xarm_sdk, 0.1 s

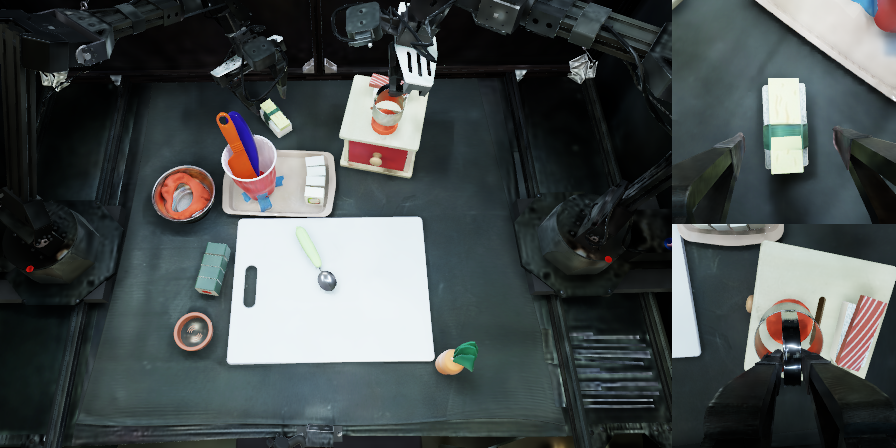R 213 -132 222, 3 28 -96, 100 -3 3, 11. L 313 102 63, -44 -33 -84, -60 80 0, 60. Camera -309 -28 843, 40 -1 -91, -2 -100 0
right.set_servo_cartesian([213.2, -131.9, 221.7, 178.3, -16.0, 89.0])
right.set_gripper_position(149)
left.set_servo_cartesian([313.4, 101.9, 62.8, -179.8, -33.3, -142.9])
left.set_gripper_position(850)

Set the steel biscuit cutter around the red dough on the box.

right.set_servo_cartesian([215.5, -132.0, 216.0, 178.1, -16.3, 88.6])
right.set_gripper_position(0)
left.set_servo_cartesian([313.4, 101.8, 62.8, -179.9, -33.3, -142.8])
